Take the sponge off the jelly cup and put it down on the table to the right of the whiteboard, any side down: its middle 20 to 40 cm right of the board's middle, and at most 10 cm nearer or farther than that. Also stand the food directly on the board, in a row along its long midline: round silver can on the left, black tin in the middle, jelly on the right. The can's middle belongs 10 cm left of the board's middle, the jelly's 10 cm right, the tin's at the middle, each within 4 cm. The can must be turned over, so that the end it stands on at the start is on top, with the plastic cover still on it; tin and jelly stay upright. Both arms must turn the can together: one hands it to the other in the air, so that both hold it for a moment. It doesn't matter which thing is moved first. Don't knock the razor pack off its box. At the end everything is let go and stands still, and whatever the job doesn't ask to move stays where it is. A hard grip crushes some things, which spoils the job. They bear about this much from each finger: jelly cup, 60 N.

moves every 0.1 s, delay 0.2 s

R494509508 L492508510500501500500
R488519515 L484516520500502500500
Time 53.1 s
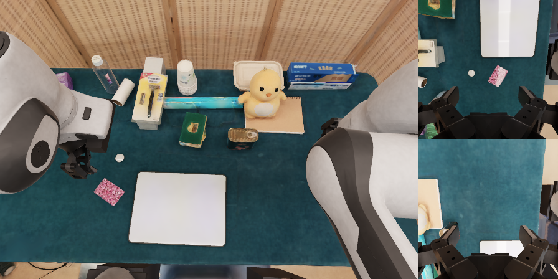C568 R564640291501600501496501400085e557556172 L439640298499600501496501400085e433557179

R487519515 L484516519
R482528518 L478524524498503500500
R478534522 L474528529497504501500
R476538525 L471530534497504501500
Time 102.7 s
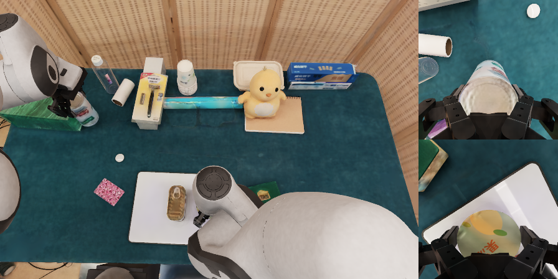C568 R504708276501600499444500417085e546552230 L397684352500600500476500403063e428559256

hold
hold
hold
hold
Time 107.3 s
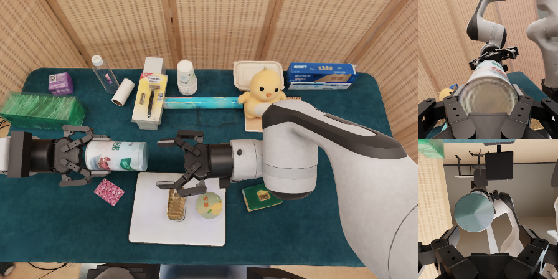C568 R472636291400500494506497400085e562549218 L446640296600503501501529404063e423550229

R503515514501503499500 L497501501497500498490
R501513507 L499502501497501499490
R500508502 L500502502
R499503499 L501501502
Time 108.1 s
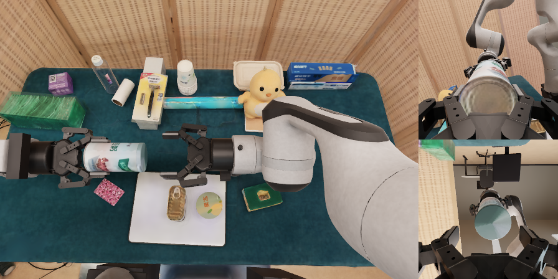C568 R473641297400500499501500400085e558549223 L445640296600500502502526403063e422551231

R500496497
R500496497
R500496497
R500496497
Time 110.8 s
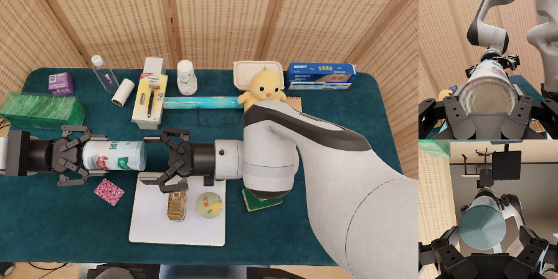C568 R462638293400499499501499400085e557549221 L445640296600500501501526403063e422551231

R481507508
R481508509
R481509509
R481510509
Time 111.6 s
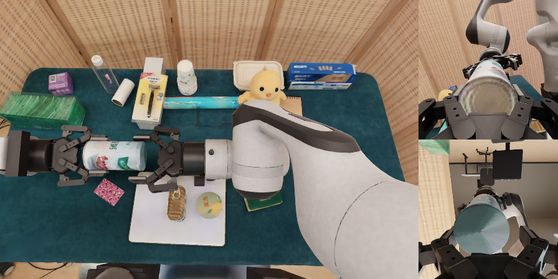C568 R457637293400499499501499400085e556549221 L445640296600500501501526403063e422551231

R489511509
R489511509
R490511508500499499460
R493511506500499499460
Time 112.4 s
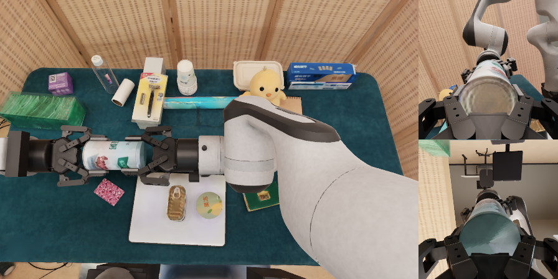C568 R453639296400500499501499400063e552550225 L444640296600500502502526403063e422551231

R503502498500500499460 L502498499
R503502498 L502498499
R503502498 L502498499
R503502498 L502498499
R503502498 L502498499
R503502498 L502498499
R503502498 L502498499
R503502498 L502498499
R503502498 L502498499
R503502498 L502498499
R502502498 L501498499
R502502498 L501498499
R502502498 L501498499
R502502498 L501498499
R502502498 L501498499
R502502498 L501498499
R502502498 L501498499
R502502498 L501498499
R502502498 L501498499500500499522
R502502498 L501498499500500499522
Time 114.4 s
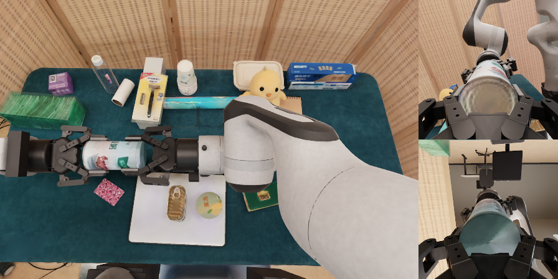C568 R453639296400500499501499400063e552550225 L444640296600501502502526403063e422551231

R502502498 L501498499500500499522
R502499497 L499503501500499501515
R500491497 L495509504500497504500
R499486498501499503490 L494510505500497504500
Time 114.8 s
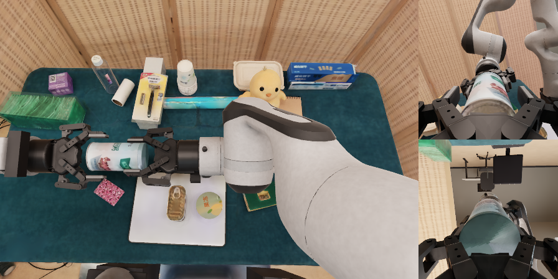C568 R454643296400503499501499400063e551550226 L446637295600496499500526403084e422551231

R500485498501499503490 L494509504500497504500
R500485499501499503490 L495506503500497503500
R500487500 L496503501
R501490500 L497501500
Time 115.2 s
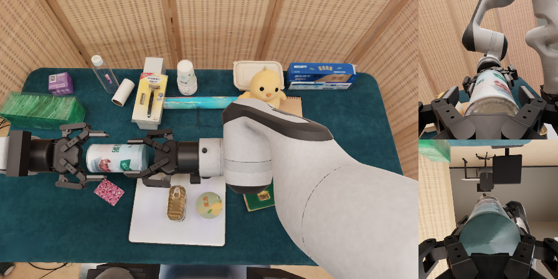C568 R454643295400502499501499400063e551550226 L445639296600499500500526403085e422551231

R502494500 L498500499
R502498500
R502501500 L487500499
R502503500 L475500498
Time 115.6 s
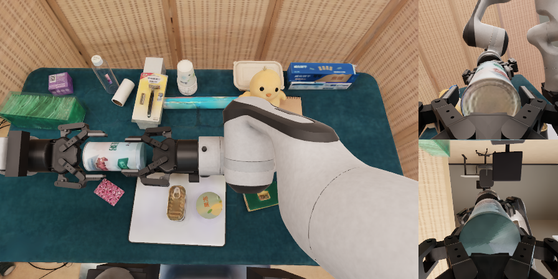C568 R453639295400500498502500400063e552550225 L444640296600500502502526404085e422551231

R502506499499500495490 L461499498
R501510497499500491490 L451499498
R501511497499501489490 L450501497499504499500
R498511495499501485490 L448503498499506499500
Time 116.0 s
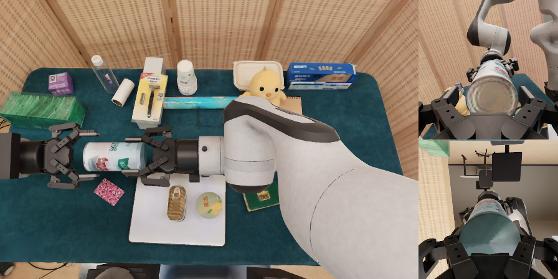C568 R454640295400502498502500400063e552550225 L439639297600500506506527404085e421551231

R496511492500500482490 L448506499498507499500
R495511491500500482490 L451508499498507499500
R495510491500500482490 L450508500498507499500
R495512492500500481490 L448507499498507499500
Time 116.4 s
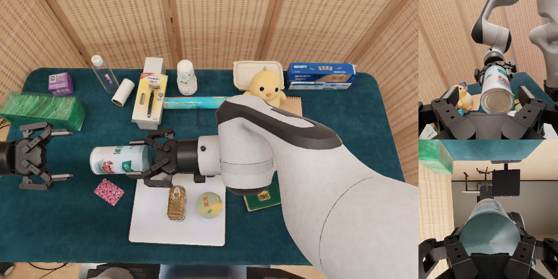C568 R455644295401514499501500400063e554549222 L427636296600501508507528404085e418552233

R496512493500500482490 L451506498498507499500
R495514493500500480490 L452506497498507499500
R494516493500501478490 L454506497498507499500
R494518493500501475490 L466507497498507499500
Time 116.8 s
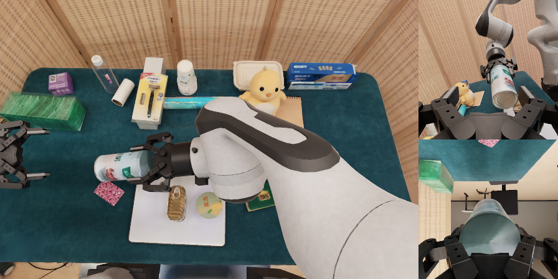C568 R455648293405532498502500400063e556549218 L414636296600500508507528404085e412555239

R493519492500501474490 L478508497497507499500
R493519492501501473490 L488508497497507499500
R493519493501501474490 L493508496498507499500
R493519493501501474490 L495507496498507499500
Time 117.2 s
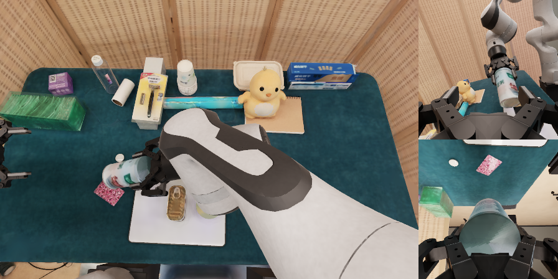C568 R455655290418558498502499400063e556548215 L404635296600500508507528404085e408557243

R493520494501501474490 L495507496498507499500
R493522495501501474490 L495507498498506500500
R491524496502501474490 L496507500499504500500
R491528497502501474490 L498505501
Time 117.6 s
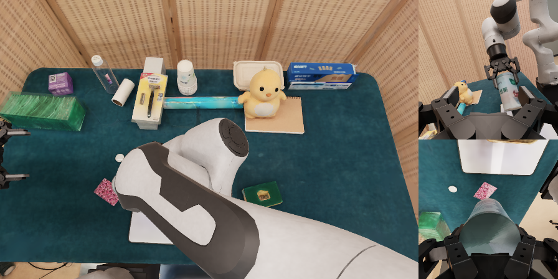C568 R456660287438579497502499400063e555548214 L403636295600500505504527404085e407558245

R490531499501501474490 L501502501
R490532501501501475490 L502499500
R490533501500501475490 L502497499
R489532502499501475490 L502497499
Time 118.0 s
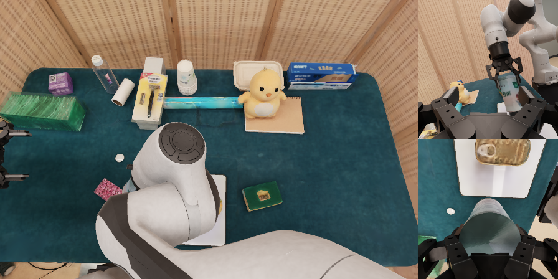C568 R457666283463593500502501400063e552549214 L402638296600500501501526403085e406560248

R488531502499501474490 L501497499
R486535502499500479490 L501497499
R484540501498500484490 L501497499
R484534501498499491490 L501497499
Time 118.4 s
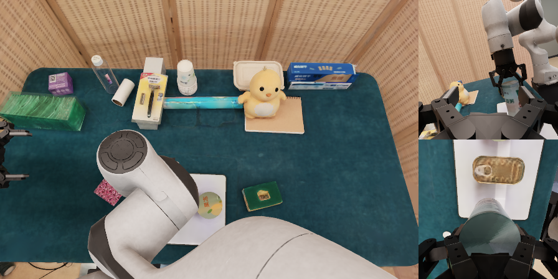C568 R458673282489599502501502400063e545550219 L402638296600500501501526403085e406561248

R486535500498499495490 L501497499
R486532500498499497490 L501498499
R486529499 L501499499
R486527500
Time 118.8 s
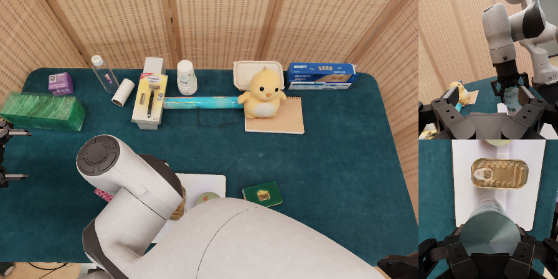C568 R458681282500600500500500400063e538553225 L402637296600500501501526404085e406560248

R485524500 L501501499
R486522500 L502502499
R486520500 L502502499
R486520500 L501501499
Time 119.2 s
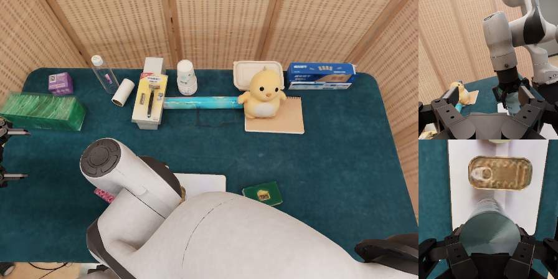C568 R458685282501600500500500400063e535554227 L402637296600500501501527404085e406560247

R486520500 L501501500
R487520499
R487518499
R487515499
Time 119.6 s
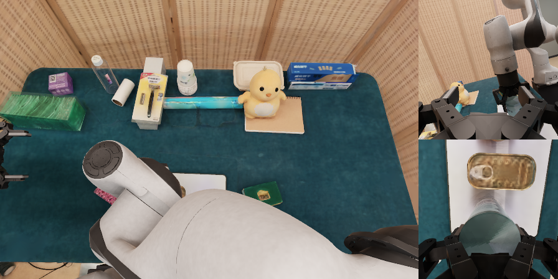C568 R457689282501600500500500400063e534555229 L403637295600500502502526404085e406560247

R487513499
R487511500
R487511500
R488510499
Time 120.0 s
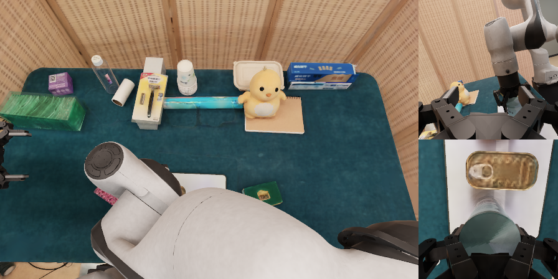C568 R457690282501600500500500400063e532555230 L403637295600500502502527404085e406560247

R491508499
R495505500
hold
R501498501
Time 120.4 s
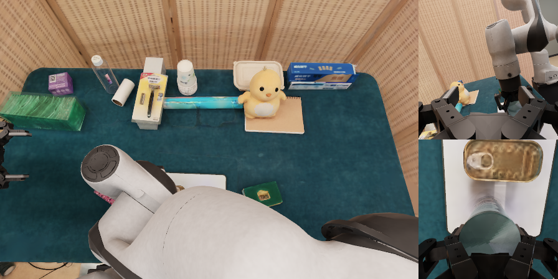C568 R454693282501600500501500400063e530557231 L403637295600500502501526404085e406560247

R502496500
R503496500
R503497500
R503497499
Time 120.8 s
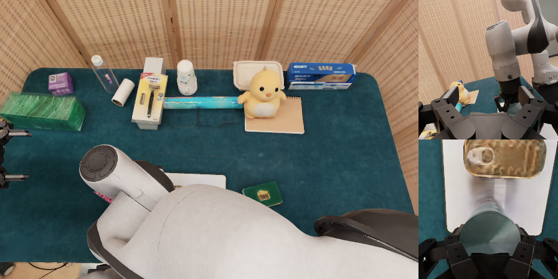C568 R453694282501600500501500400063e529557232 L403637295600500502502526403085e406560247

R503497499
R503497499
R503497499
R503497499
R504497499501500500522
R504498499500500500522
R504499499500500500522
R504501498500500500515
R505504497
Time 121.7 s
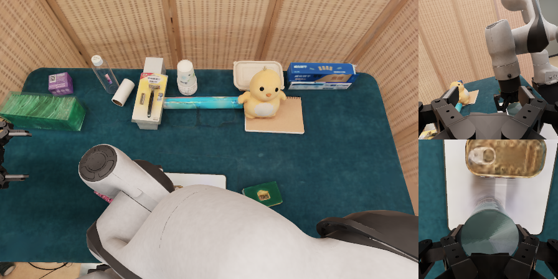C568 R453692282500600500501500400075e530557231 L403637295600500502502526403085e406560247

R505506497
R503506498
R500504500
R498502501
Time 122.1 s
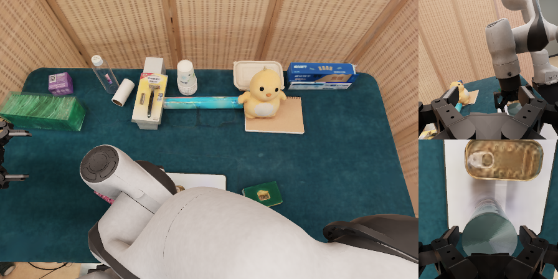C568 R454692282500600500501500400085e531556231 L403637295600500502502526403085e406560247

R497501502
R497501502
R497501502
R497486501
R498472501
R498450501
R499432500
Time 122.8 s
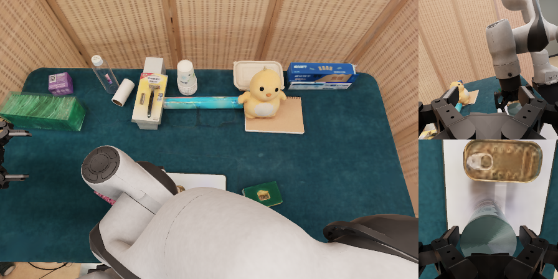C568 R455692282500600500501500400085e531556230 L403637295600500502502526403085e406560247

R500430498
R500434497
R500457495
R500478494497499500500
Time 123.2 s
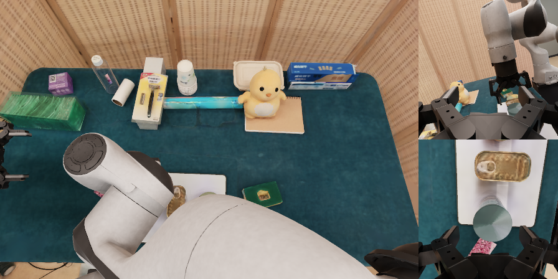C568 R454676283501600502501502400085e537553225 L403637295600500502502526403085e406560247

R499493493496499500500
R498500493496499500500
R497501494496499500500
R497501494496499500500
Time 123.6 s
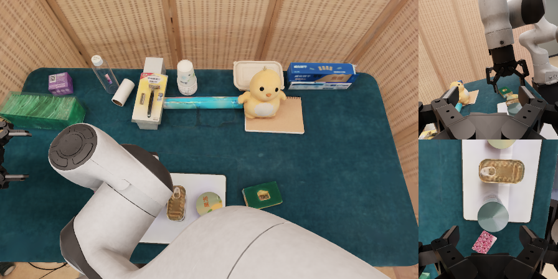C568 R455668283500600504500504400085e542551221 L403637295600500502502526403085e406560247

R497501495496499500500
R496500497
R496500499
R496500500
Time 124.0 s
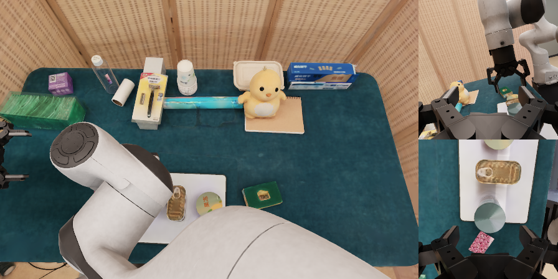C568 R455668282501600501501501400085e542551221 L403637295600500502502526403085e406560247

R496501501
R497502501
R498502500
R498502500
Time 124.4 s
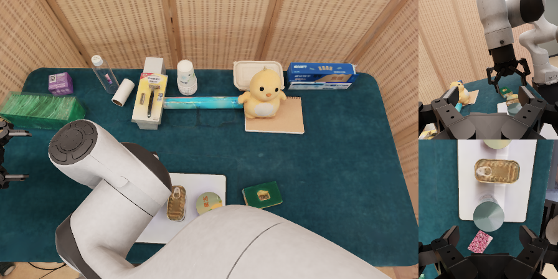C568 R455667282500600500501500400085e542551221 L403637295600500502502526403085e406560247

hold
hold
hold
hold
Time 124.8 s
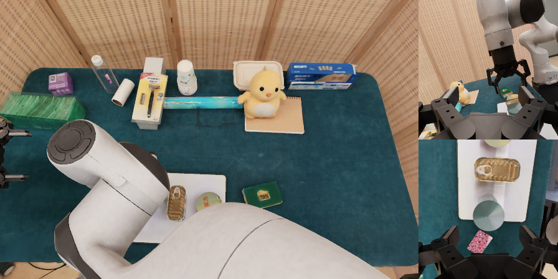C568 R454668282501600499502499400085e541551222 L403637295600500502502526403085e406560247

hold
hold
hold
hold
